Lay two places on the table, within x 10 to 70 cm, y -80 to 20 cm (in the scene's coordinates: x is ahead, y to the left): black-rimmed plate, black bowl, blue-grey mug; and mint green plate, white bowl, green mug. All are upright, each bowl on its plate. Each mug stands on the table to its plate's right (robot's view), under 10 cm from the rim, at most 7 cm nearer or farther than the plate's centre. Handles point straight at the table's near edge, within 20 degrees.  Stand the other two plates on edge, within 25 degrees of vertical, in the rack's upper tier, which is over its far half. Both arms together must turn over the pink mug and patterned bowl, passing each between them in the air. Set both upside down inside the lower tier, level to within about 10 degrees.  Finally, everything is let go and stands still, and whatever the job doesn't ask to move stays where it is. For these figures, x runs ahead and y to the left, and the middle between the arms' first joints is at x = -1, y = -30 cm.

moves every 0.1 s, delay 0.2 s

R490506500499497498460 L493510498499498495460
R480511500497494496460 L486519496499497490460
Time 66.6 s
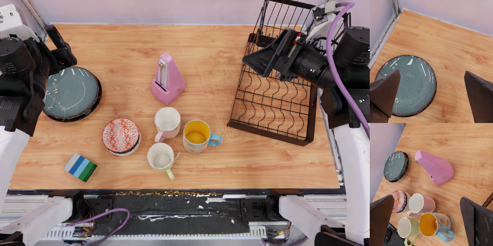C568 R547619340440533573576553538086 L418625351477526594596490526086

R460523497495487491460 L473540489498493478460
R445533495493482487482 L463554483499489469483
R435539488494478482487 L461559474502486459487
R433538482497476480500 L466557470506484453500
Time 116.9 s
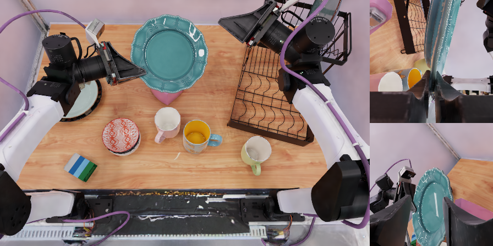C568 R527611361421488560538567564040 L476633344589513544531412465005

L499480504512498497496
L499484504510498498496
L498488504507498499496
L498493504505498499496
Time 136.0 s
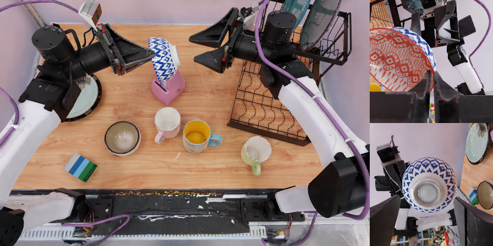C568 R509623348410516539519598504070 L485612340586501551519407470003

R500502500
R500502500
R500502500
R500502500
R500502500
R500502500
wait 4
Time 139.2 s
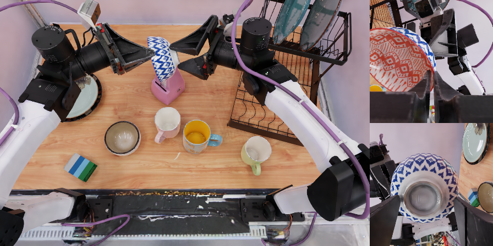C568 R498626345411521541524597502070 L484612340585501553520407470003

R500496499
R500496499
R500496499
R500497499
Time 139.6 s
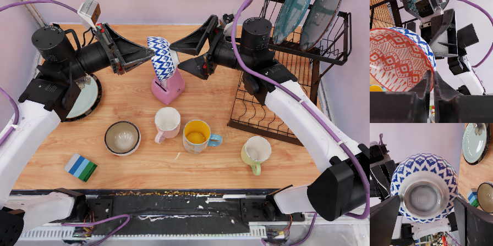C568 R498626345411521541524597503070 L484612340585501553520407469003

R500498499
hold
hold
R500499499500500501460
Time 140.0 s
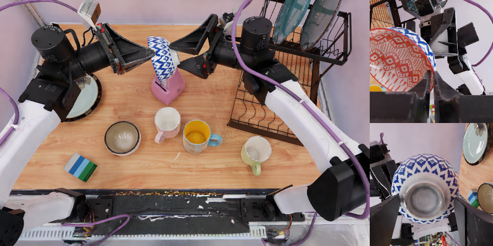C568 R498625345411520541524597504070 L484612340586501552520407469003

R500499499500500501460
R500501499499500500460
R499500497499499501460 L503500499
R499500497499499501460 L503500499
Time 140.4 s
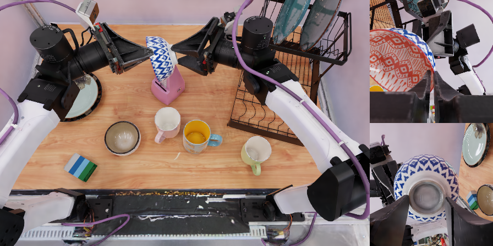C568 R498625346412520543524597505045 L483612341585501553520407469003

R499500497499499501460 L502500499
R499500497 L502500499
R499500497 L502500499
R499501497 L502500499
R499501497 L502500499
R499500497 L502500499
R499501497 L502500499
R499501497 L502500499
R499500497 L502500499
R499500497 L502500499499500500528
R499501497 L502500499499500500528
R499500497 L501501500499500500524
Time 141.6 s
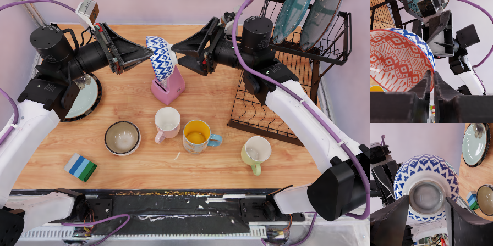C568 R498625346412520542524597505045 L484612341585501552520407469006

R502500501 L495503505498498500500
R505498504 L493503506498497500500
R505497504 L494503506498497500500
R504498503 L495503504
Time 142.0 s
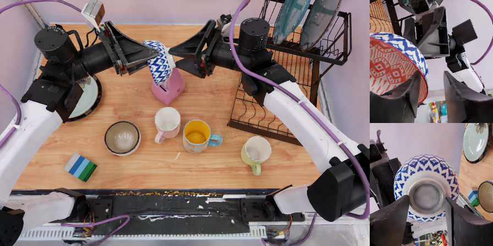C568 R496626344411521540524597504045 L486612339587500550518407468030

R503497502 L497503503
R503497502 L499503502
R503496502 L489502498
R502496502 L478501494
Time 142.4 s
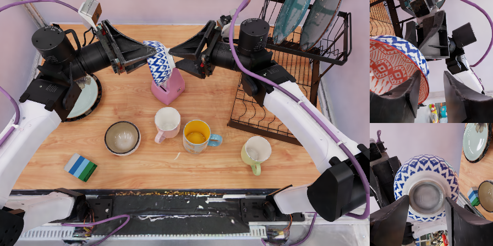C568 R497626344411521540524597503045 L485612340586500551519407468030

R512495502 L466501492499499502500
R522495502502500499490 L462501486
R542502499506504492490 L481512490499500508500
R557512495510507485490 L500527498499499513500
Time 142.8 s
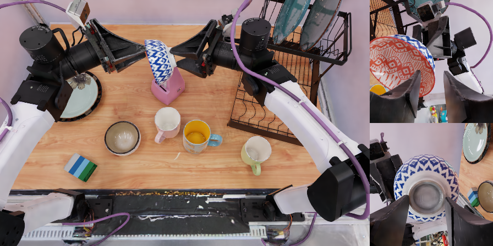C568 R499625345411520541523597503045 L475611341583500556520407470030

R568525487513510474490 L522553507498497525500
R572533483514512467490 L533569514498494535500
R574543482512511461490 L532582513501495546500
R575552484509511457490 L524589508503496553500
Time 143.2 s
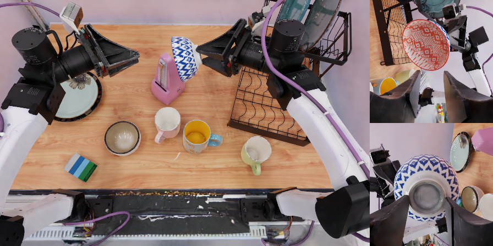C568 R519625344420525555538592513045 L478619341582514556534410472030

R577559485505508455490 L509586499505500557500
R578563484501506453490 L500580492507503559500
R579562481497503453490 L490570486508508559500
R580559478494500453490 L484562482509512558500
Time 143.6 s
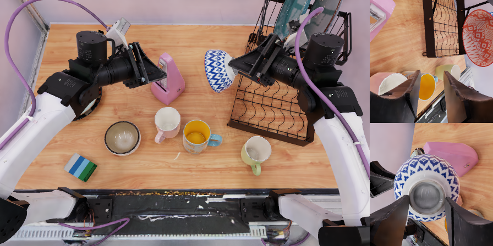C568 R540632341438539568566573518045 L488640341570545556567431472030

R580557476491496454490 L479552480508515554500
R580555476488493455490 L475545482508516550500
R577551476485488457490 L477540487506512538500
R575550478483484459490 L481538493505509527500
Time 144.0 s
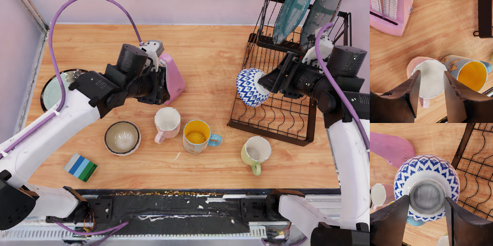C568 R568647337466562571592536513045 L489658334544574551588478458030

R569547482483483466490 L485527498503505517500
R563542486484484473490 L489520498501503512500
R548535492488487482490 L496510500501503507500
R535531499491490488490 L498506499501503505500
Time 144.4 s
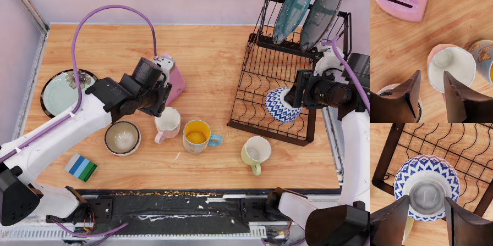C568 R591659333484578560598506518045 L486666332532580551588496452030

R519521500493492493490 L498506499501502504500
R509515500495494496490 L499506498501502504500
R504512499495495498490 L499506498500502503500
R502511498495496499490 L499505499
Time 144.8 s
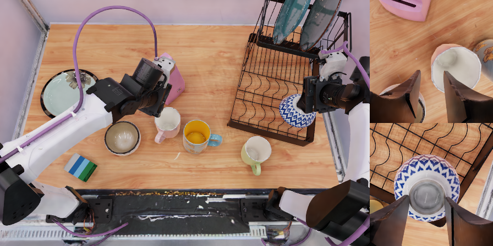C568 R599664333488581557597498524045 L485666333530580552587498451030

R501511497494497500490 L499504499
R501511497494498500490 L500503499
R500510496494498500490
R500506496496499500490
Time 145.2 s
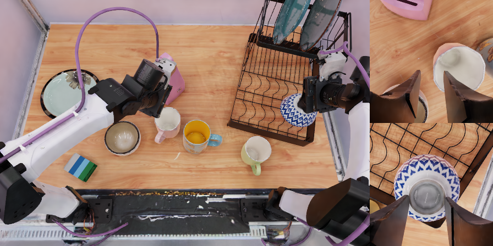C568 R600665334488582556597497526045 L484668333529581551587500450030

R499502496
R499499497
R499499498
R499498499
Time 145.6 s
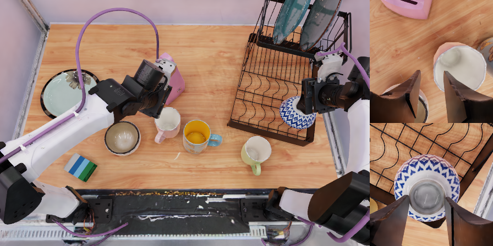C568 R600667333487584553596498527045 L484668332529581551587500450030

R500498500
R500498501
R500497502
R500497502
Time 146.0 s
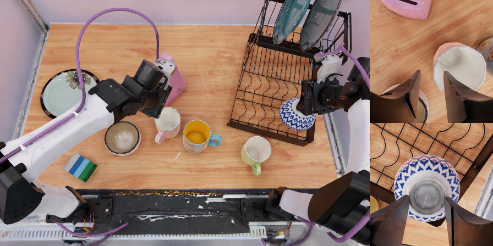C568 R600667332487584552596498527045 L484668333529581551587500450030

R500497501
R500498501
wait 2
R500502500503501499490 L501509499
R501506499506503498490 L502519498
R501512499506503498490 L502527498
R500518498505503499490 L502528499
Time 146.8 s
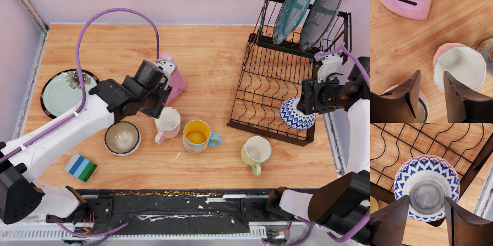C568 R600667333488583554596497527045 L485670332529581551587500450030

R501521501503502500490 L503524503
R501523503503502500490 L504522504
R501523502502502500490 L504514505
R501523502 L504506504
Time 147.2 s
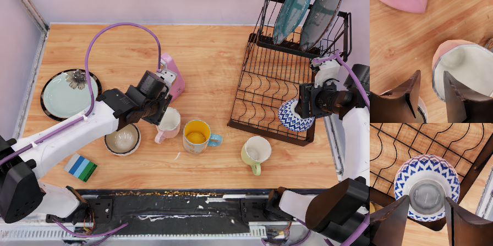C568 R600672332489582556597495525045 L484679331529582550586500449030

R501522502 L503500504
R501522502 L502499503
R500522501
R500523501
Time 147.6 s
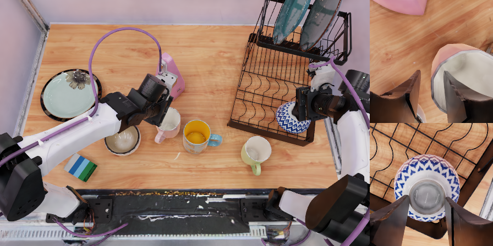C568 R600677332490582557597495525045 L485681332530581551586500449030

R500521501
R500520500
R500517500
R500515499
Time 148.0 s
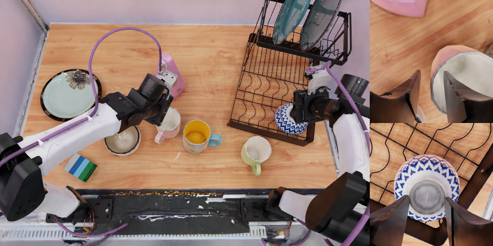C568 R600680332490581558597494525045 L485681332530581551586500449030

R500513499
R500513498
R499513498
R498513497
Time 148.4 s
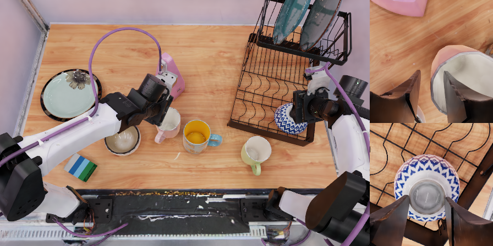C568 R600680333491580559597493524045 L485681332530581551586500450030

R498512497
R499507498
hold
hold
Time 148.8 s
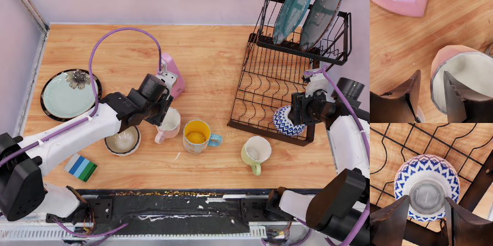C568 R600684332490581558597495524045 L485681332530581551587500450030

hold
hold
R500501499500500500540 L500500500500500501470
R500501499500500500540 L500500500500500501470
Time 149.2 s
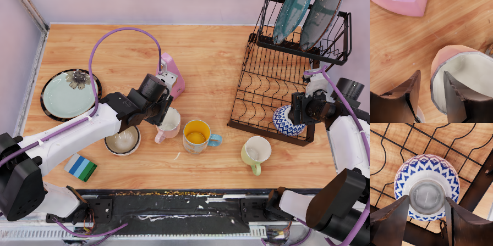C568 R600684332491581558597495523045 L485681332530581551587500450030

R500501499500500500539 L500500500500500501481
R499502498499500500505 L499500500500500501495
R498502497 L499500501500499501495
R498502497 L500500501500500501495
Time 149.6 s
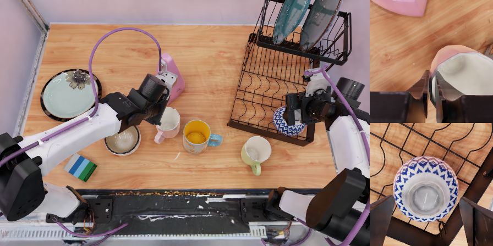C568 R600683333491580559597494523085 L485681332530581551587500450007

R499501497 L499500501
R500490494 L499488501
R500479491 L500476501
R494464491501501503500 L498463509500495496494
R489448495504501505500 L498451519501491491494
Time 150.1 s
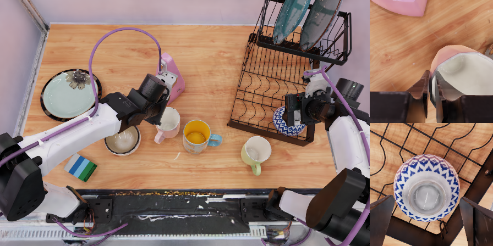C568 R600684331490582557597495523085 L485681331529582550587500450007

R479442502509507511500 L502446529503485481494
R468446505512511519500 L504447534504481474494
R453448507514515531500 L509446533503479462494
R444445511516517539500 L517438532503479453494
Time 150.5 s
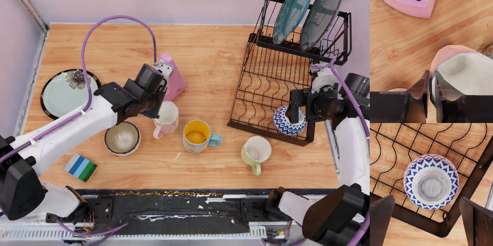C568 R597671331490577563599499517085 L482673336527581552592494461007

R435441517516514547500 L527424528504483441494
R431438521516511551500 L532414523504487435494
R428438523512506555500 L537411517503491432494
R426437522509503557500 L541409513503494431494
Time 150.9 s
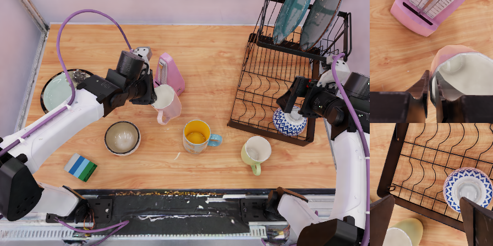C568 R581657334476561575594533503085 L481667343542570558590459484007

R427433521505499558500 L542411512501496432494
R428430519502496557500 L540412511500497432494
R432431517498492554500 L534405510501501433495
R435436517495488552500 L528401509502504433495
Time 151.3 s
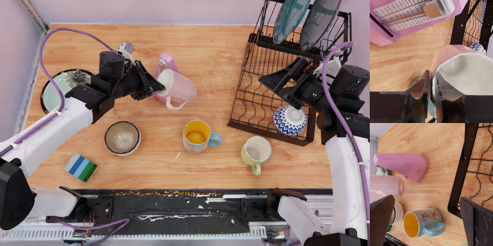C568 R559642339452539579565576502085 L489659346564546562558419501007

R441444515494487544500 L519407505504507443495
R445445512495488537500 L511415499505509452495
R452452507500491525500 L505426495509508466495
R458457504504495517500 L502436493511507476495
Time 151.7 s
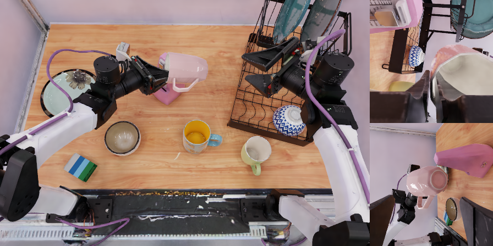C568 R540631344432521570526597496085 L495648350577516562513401510007

R474465504506498510500 L500448493512505484495
R488471506507501505500 L498458494511504489495
R499477508506502503500 L497464496511503492495
R501480507506502501500 L497466496511502493495
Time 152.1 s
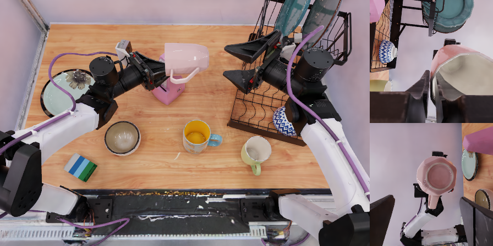C568 R529626343425513565513599494085 L496641350580504560499400509007

R500481506507502501500 L497469497510502494495
R500481505507501500500 L498472497509501495495
R500483504506501500500 L499476498508501496495
R500489502504500500500 L499480498507500497495
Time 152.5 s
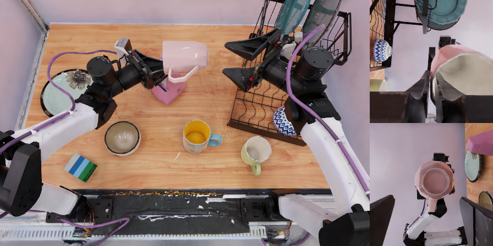C568 R529623344426511566511599496085 L496638349581499558495400506007

R500496501 L499483499505499498495
L499487500504499499495
R499503500 L499490501
R500502500 L500494502
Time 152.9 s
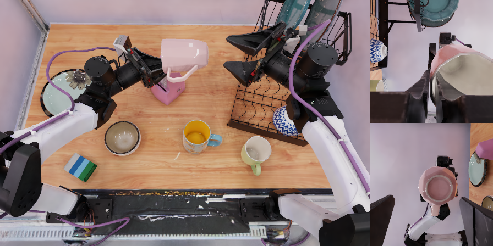C568 R529620345426508567511599500085 L496635349582495558493400502007

R500502499
L500504502
L500505501
L500505501
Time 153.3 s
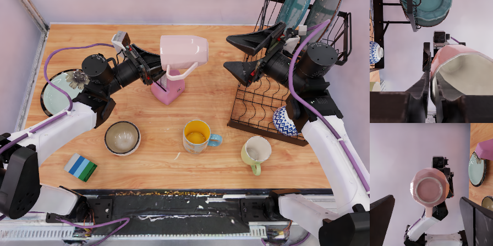C568 R529620345426509567511599499085 L496632349582493557492400499007

L500505501
L500505501
L500504501
L500504501
L500504501
L500504501
L500503501
L500502500
L500502500
hold
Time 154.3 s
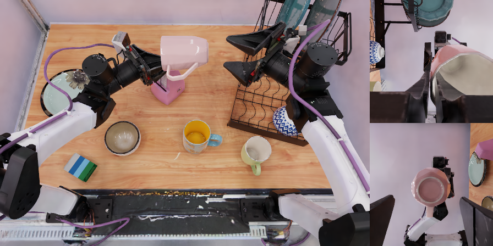C568 R529620345426509567511599500085 L495632349581494558493400499007

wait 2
R492503500
R484504501
R476506501
R473507504500502500500
R473507507500503500500
R473507510500504501500
R473506510500505501500
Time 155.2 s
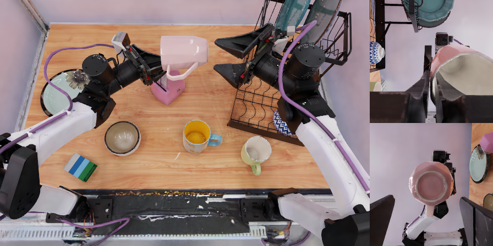C568 R520621343424509564512599500085 L495632349581494558493400499007

R473504511501505501500
R474501510501505502500
R476499511501505502500
R485496510501505502500
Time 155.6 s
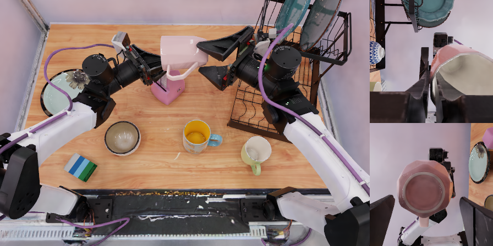C568 R511624343424511564513599499085 L495632349581494558493400499007

R493494509501504502500
R499492508501504502500
R500492508501503502500
R500492508501503502500
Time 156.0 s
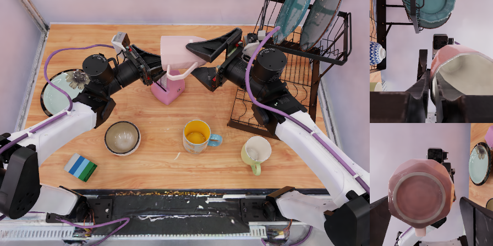C568 R507625343425511565513599499085 L495633349581494559493400500007

R500492508501503502500
R500492506501503502500
R499493503
R499494501
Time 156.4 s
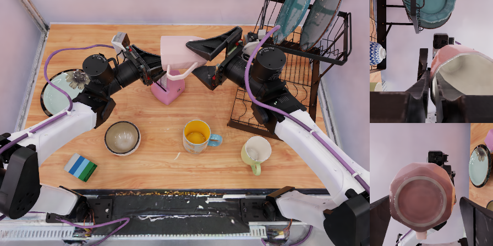C568 R507625345426511567513599499085 L495633349581495559493400500007

R499494499
R499495499
R499497499
R499499498
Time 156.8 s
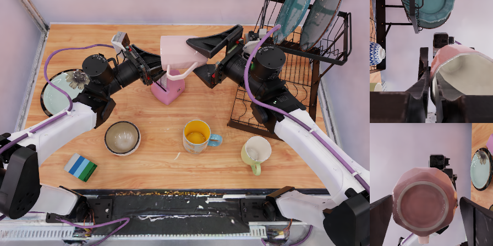C568 R507624346427509568512599499085 L495633349581494558493400499007

hold
hold
hold
R500501499500499500460
R500501499500499500460
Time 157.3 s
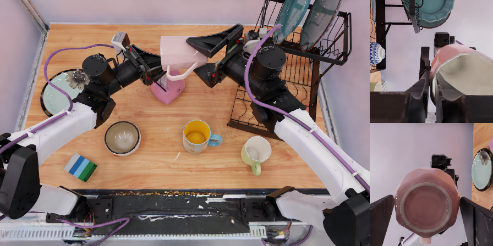C568 R507623346427509568512599500085 L495633349581494558493400499007

R500500499500499500460
R500500499500499500460
R500500499500499500460
hold
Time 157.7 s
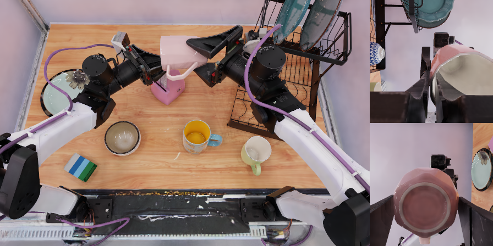C568 R507623346427509568512599500079 L495632349581494558493400499007

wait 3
L500501501499500500525
L500501500499500500525
L500501500499500500522
R501496500 L500506501
R501495501 L501508502497500501500
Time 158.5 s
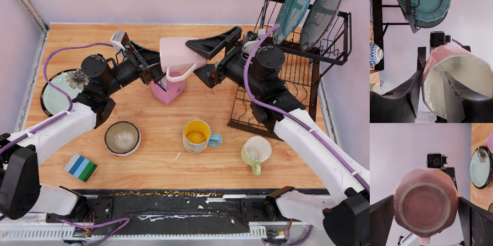C568 R506625345426511567513599498079 L495631349581491558491400497031

R501495500 L501507502497500501500
R501495500 L501507502497500501500
R501495500 L500507502497500501500
R501495500 L500507502497500501500
R501495500 L501507501
R501495500 L501506501
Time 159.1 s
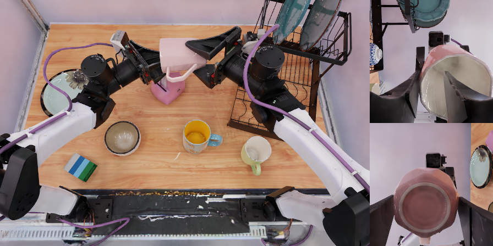C568 R506625345426511567513599498079 L495631349581491558491400497031

R512497500502501500490 L500506501
R524498499502501498490 L500505501
R535505498504503490490 L489505502
R542511496506505482490 L478505502
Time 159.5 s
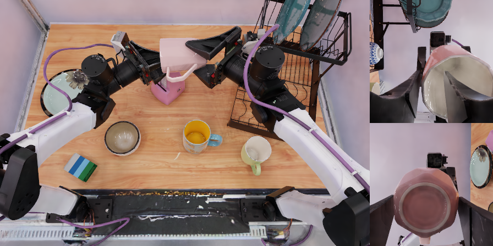C568 R508625346426511567513599498079 L495632349581493558492400499031

R546522491507506470490 L466507505499499501500
R548533489506507460490 L458507505498499501500
R551542490504505452490 L479506508495499504500
R553545492503504447490 L502507511490498506500
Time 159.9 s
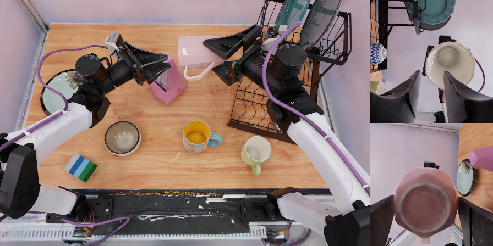C568 R522626346434517573531595506079 L487635351580496560493400502031

R557543494501501445490 L535519513483497514500
R560541492500498444490 L555529517478494522500
R561540490497494443490 L563550510475492534500
R561543490495491443490 L558572500473490544500
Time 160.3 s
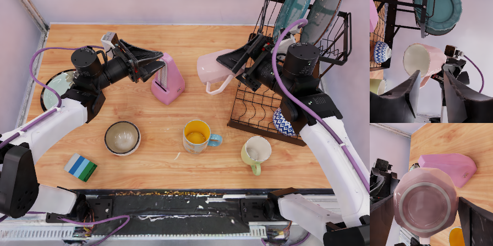C568 R535636346448538576567574508079 L490636354580506560498401512031

R558545490491488446490 L540582483475491552500
R556548490487486449490 L524582470479493557500
R555547493486486456490 L503573457485497560500
R554544496487486462490 L490564449490501562500
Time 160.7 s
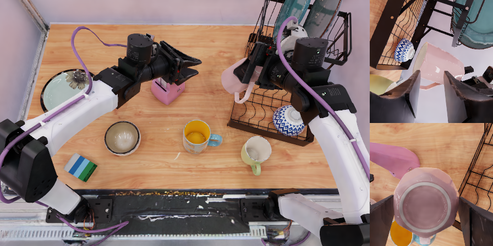C568 R553647346469561573595529516079 L516649350568549555534413536031

R547539499490489473490 L474551444495505562500
R540535502492492481490 L464541442498509562500
R525524499494494489490 L452528444501512562500
R513518497495496493490 L445517447504514561500
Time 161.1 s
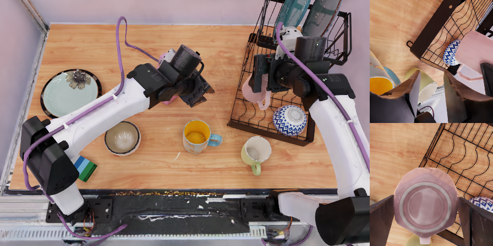C568 R567657348482573566597502523079 L521660333537580546573444539031

R505514494495497496490 L443510457506514556500
R503513494495497497490 L443505466506514551500
R502514493495498498490 L450513480505510539500
R502514493494498498490 L459521492505507529500
